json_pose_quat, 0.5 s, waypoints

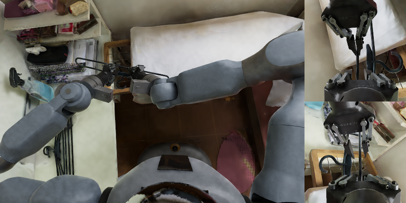R 479 203 97, 57 58 -58, 80 -23 55, 7. L 485 248 105, 67 -23 -71, -67 24 -71, 29. Camera 143 0 869, 23 11 -97, 3 -99 -11
{"right": {"position": [0.479, 0.203, 0.097], "rotation": [0.014, -0.639, -0.619, -0.457], "gripper": 0.007}, "left": {"position": [0.485, 0.248, 0.105], "rotation": [0.225, -0.533, 0.755, -0.310], "gripper": 0.029}}

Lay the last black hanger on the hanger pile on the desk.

{"right": {"gripper": 0.000}, "left": {"position": [0.489, 0.250, 0.103], "rotation": [0.228, -0.533, 0.754, -0.309], "gripper": 0.026}}
